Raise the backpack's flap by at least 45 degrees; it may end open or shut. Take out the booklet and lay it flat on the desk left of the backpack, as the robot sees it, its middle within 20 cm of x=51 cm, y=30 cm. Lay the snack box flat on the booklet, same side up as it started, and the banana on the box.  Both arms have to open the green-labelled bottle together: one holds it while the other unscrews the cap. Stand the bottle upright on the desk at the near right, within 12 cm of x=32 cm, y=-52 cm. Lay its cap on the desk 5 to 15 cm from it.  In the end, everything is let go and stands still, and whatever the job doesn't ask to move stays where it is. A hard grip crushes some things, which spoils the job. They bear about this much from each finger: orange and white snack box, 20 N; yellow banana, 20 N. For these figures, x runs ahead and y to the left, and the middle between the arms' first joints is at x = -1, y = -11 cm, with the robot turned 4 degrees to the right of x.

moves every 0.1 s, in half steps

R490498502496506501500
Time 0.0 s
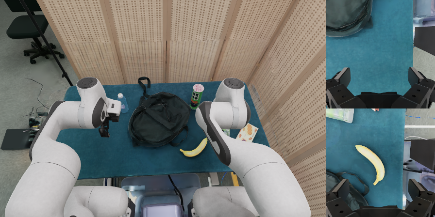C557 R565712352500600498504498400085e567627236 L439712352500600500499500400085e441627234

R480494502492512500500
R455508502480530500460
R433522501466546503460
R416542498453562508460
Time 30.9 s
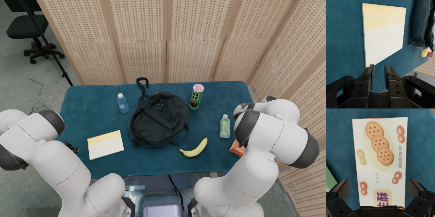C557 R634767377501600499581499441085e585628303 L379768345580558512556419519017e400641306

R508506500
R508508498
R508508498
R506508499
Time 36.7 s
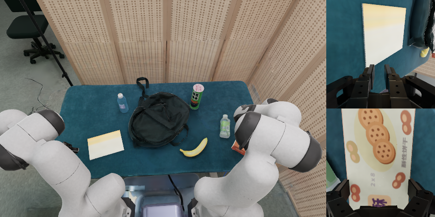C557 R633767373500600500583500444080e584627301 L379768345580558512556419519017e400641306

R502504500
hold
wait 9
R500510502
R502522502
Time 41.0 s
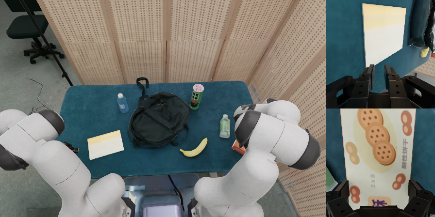C557 R633768374500600500583500444080e585628302 L379768345580558512556419519017e400641306

R494490493
R497496495
hold
hold
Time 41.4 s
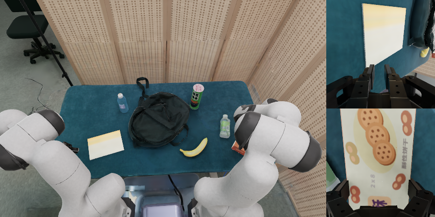C557 R633767373500600500583500444080e584627301 L379768345580558512556419519017e400641306

R500504502
R503502503
R503502503
R503502503
R503502503
R503502503
R503502503
R503502503
R503502503
R503502503
R503502503
R503502503
R503502503
R491492504 L500500500500500500484
R477480507 L500500500500500500484
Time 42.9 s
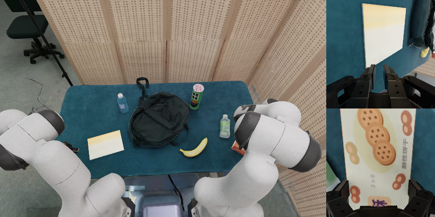C557 R633767373500600500583500444080e584627301 L379768345580558512556419519014e400641306

R435464510 L500500500500500500486
R394448511 L500500500500500500495
R350436507
R323432498
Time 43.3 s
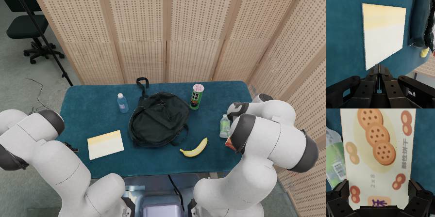C557 R619762378499600500583501444080e579625297 L379768345580558512556419519001e400641306

R313436488
R315440479
R320446474
R326450473
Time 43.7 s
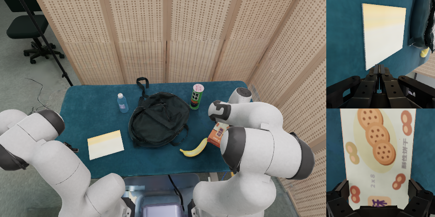C557 R593755380498600500584502445080e571622289 L379768345580558512556419519001e400641306

R330452472499506496500
R330456472499510496500
R330458472499516496500
R330460472500520498500
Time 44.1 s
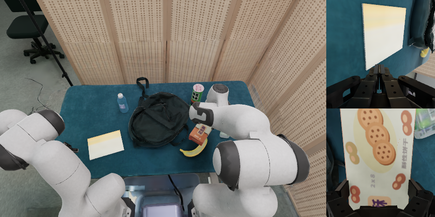C557 R563749380499600500582501443080e564620282 L379768345580558512556419519001e400641306

R332464472500524498500
R334466473498526498500
R335466475498526498500
R332468482498526498500
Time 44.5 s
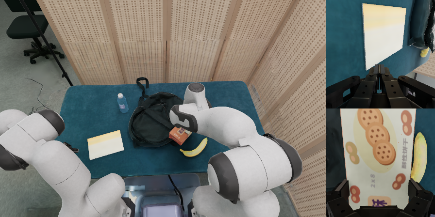C557 R536744377500600501576501435080e560620278 L379768345580558512556419519001e400641306

R332470482498526500500
R331476484498526500500
R329484485496526501500
R327490487494528499500
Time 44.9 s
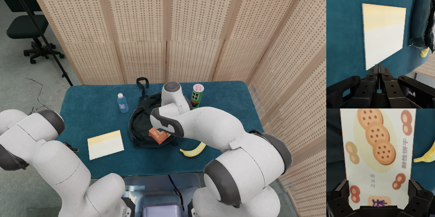C557 R512740375499600502569502428080e557620279 L379768345580558512556419519001e400641306

R328496489494526499500
R328498493495526497500
R328504493495526497500
R326508493495526497500
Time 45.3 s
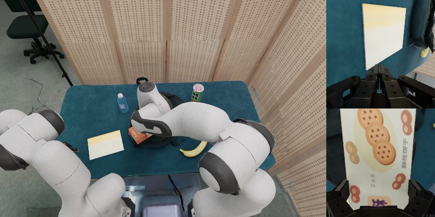C557 R482738371498600502559503419080e552623289 L379768345580558512556419519001e400641306

R326514491495524497500
R324520492495524497500
R322528492495524497500
R322532490495526497500
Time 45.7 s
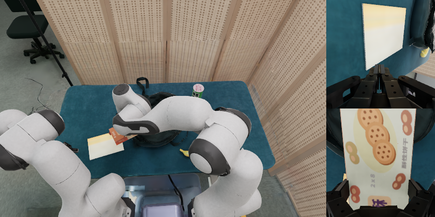C557 R459739369498600501551502414080e546628300 L379768345580558512556419519001e400641306

R324544492495526497500
R326554493497526497500
R333574494499526494500
R339588495499526494500
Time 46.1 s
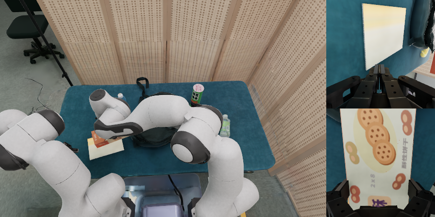C557 R430747364498600500540500408080e531641312 L379768345580558512556419519001e400641306

R364610497499522496500
R387624500499516496500
R428620510502512498500 L514498509
R455610518502508498500 L529498518498500502499
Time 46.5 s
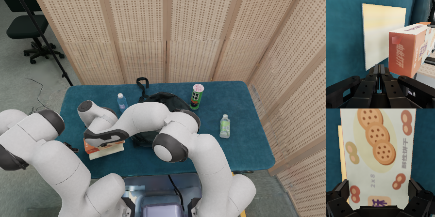C557 R416763360500600498535498406080e518655317 L379768345580558512556419519001e400641306

R472586523504506501500 L562496540497500505499
R480566521504504501500 L592496555495502507499
R483542518505504503500 L615494565494502510499
R483524514507504503500 L625488567492500512499
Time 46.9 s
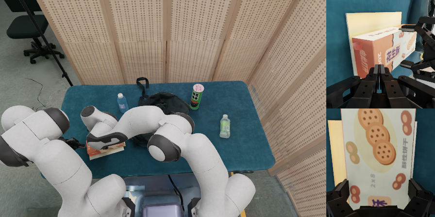C557 R415777362501600497533497406080e513663320 L389769354580559510557420518001e404640309

R484508512507504503500 L610486552492498512499
R484508510507502503500 L590486535494496511499
R486506509505502503505 L563496517496494509499
R486506509505502503505 L542506503495494507499
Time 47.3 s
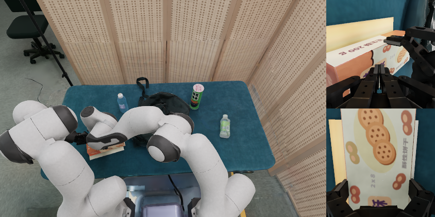C557 R415778362501600498533497406083e513664320 L402769361578562508560422518001e411637309

R488506509 L530514495495494505499
R488504509 L523518495497494505499
R488502509 L520514498497494505499
R491502506 L516510499497496505499
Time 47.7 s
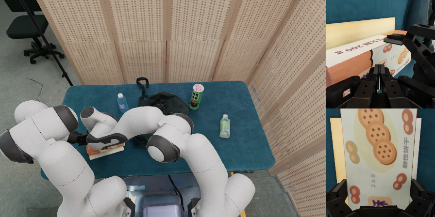C557 R414778363501600499533499405085e512664320 L403771361578562509560422519001e411637310

R493502506 L514506497
R495500503 L514506497
L515506495
L515506495
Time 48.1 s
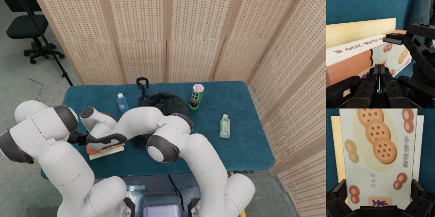C557 R413779363500600500532500405085e512665320 L403771361577563509560423519001e411637310

L515504495
L515502495
L515502495
L513502495
R502486500 L513502495
R502476500 L513502495
R502464500 L513502495
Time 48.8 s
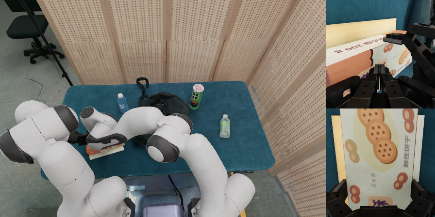C557 R413779363500600500532500405085e512665320 L403772362577563510561423519001e411636309

R502452500 L513502495
R502432500 L513504493
R503416497 L514504491
R539400491 L508496488
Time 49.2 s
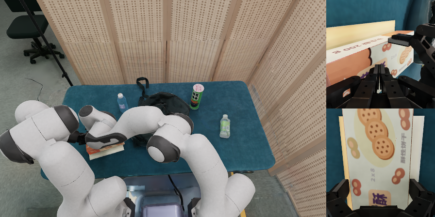C557 R412773364499600502532502405085e513662319 L404771363577563511561423519001e412636309

R572390484 L502486483
R629402473495500497500 L478472476
R679422458492498493500 L453458473
R712444449492496493500 L422446462
